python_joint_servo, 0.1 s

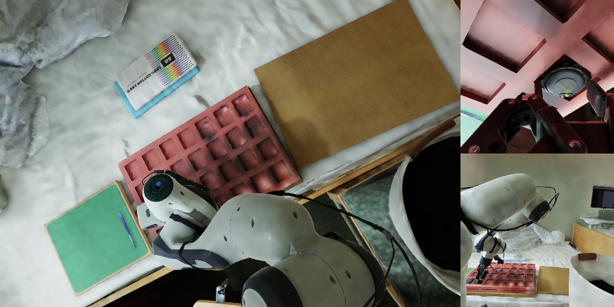R joints -15 60 48 -122 -46 143 -93, 364 -326 74, 14 35 -93, -92 38 0, 53. Camera -6 -457 1137, 20 -8 -98, -98 -2 -20
arm.servo_j([-0.270, 1.052, 0.845, -2.131, -0.797, 2.494, -1.626])
arm.gripper.move(0.053)

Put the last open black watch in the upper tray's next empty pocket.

arm.servo_j([-0.267, 1.042, 0.845, -2.136, -0.797, 2.492, -1.618])
arm.gripper.move(0.061)
